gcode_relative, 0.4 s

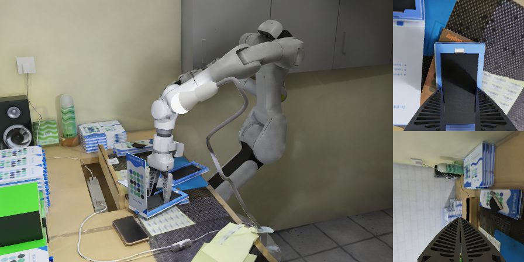R 434 -253 268, 92 0 -38, -38 0 -92, 0. L 608 301 42, 13 7 -99, -45 89 0, 71. Camera 972 1679 820, -33 -88 -34, -94 35 0

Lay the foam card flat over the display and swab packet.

T2 G91 G1 X-0.3 Y0.3 Z0.0 A0.1 B0.0 C-0.2 S82.0
